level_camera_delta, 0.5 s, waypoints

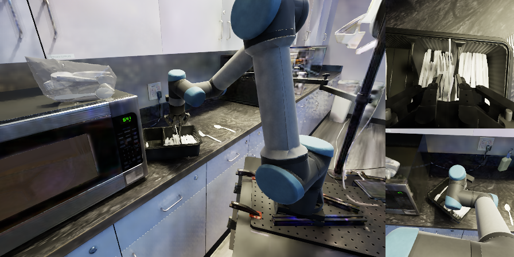R -89 392 897, -6 96 27, 97 0 23, 21. Camera 493, -1 41 91, 100 2 0

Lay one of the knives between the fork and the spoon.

R499527507500499498500
